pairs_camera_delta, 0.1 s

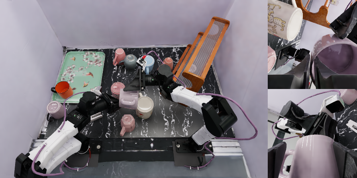R -36 -5 789, -100 3 -3, -3 3 100, 89. L -57 69 835, 77 -30 56, 17 -76 -63, 7. Camera 953, -1 -50 -86

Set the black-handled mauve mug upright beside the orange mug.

R: position x=+36 y=-18 z=+12 rotation rx=-1.1 ry=+1.8 rz=+0.1 | L: position x=-31 y=-26 z=-19 rotation rx=-0.8 ry=-5.6 rz=-0.4 grip=-7
